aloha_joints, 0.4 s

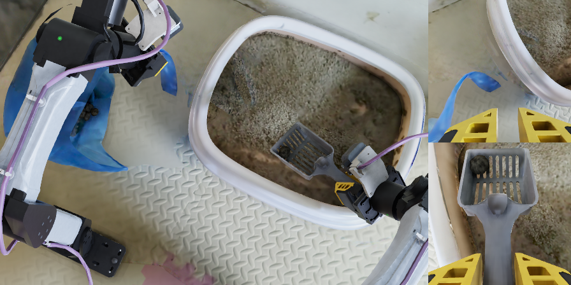R joints -17 94 78 -75 -42 -87, 309 -209 173, 19 65 -74, 94 -33 -5, 21. L joints 3 88 95 -70 19 26, 354 192 265, 45 -31 -84, -48 -88 7, 11. Camera 39 -65 1136, 24 11 -97, 41 -91 0
[0.050, 1.535, 1.658, -1.219, 0.336, 0.445, 0.12, -0.300, 1.642, 1.360, -1.301, -0.741, -1.516, 0.23]

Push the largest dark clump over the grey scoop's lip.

[0.165, 1.542, 1.819, -1.366, 0.258, 0.412, 0.12, -0.271, 1.537, 1.263, -1.181, -0.844, -1.403, 0.00]
